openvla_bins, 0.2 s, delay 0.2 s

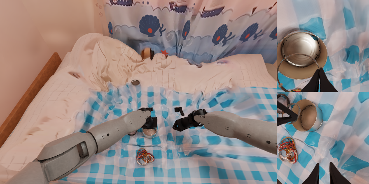R 230 222 861, -45 45 77, 83 -10 55, 15. L 96 235 926, 33 51 80, 94 -10 -32, 2. Base. Camera 981, 0 -63 -77

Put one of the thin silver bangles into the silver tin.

128 128 128 128 128 128 42 124 130 135 127 126 127 0 128 128 128
